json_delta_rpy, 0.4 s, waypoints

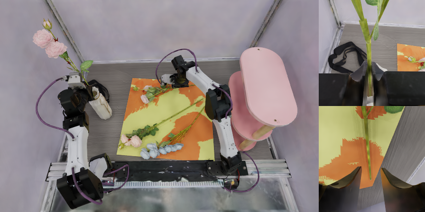R 501 -114 70, 33 12 -94, 93 12 35, 34. L 346 370 271, 99 3 -17, 4 -100 4, 3. Camera -156 13 955, 49 2 -87, -1 -100 -3

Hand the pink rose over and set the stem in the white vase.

{"right": {"position": {"x": -0.7, "y": 3.2, "z": -11.9}, "rotation": {"roll": -1.2, "pitch": 0.8, "yaw": 1.4}, "grip": 0.39}, "left": {"position": {"x": 0.0, "y": -0.3, "z": 0.0}, "grip": 0.00}}
